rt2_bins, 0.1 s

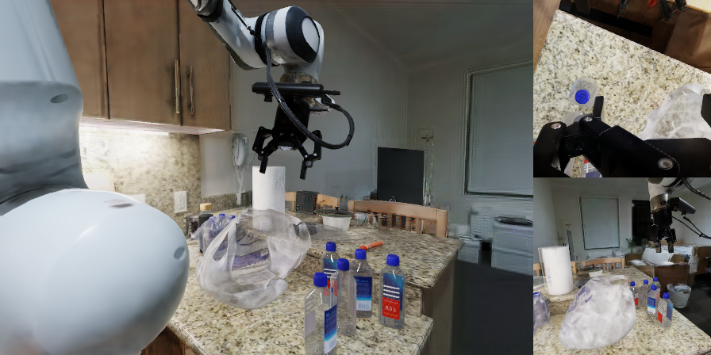R 406 37 400, -26 5 -96, -23 97 12, 89. Camera -67 -265 435, 81 59 -7, 59 -81 -1

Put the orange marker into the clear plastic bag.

0 138 127 122 128 124 125 0
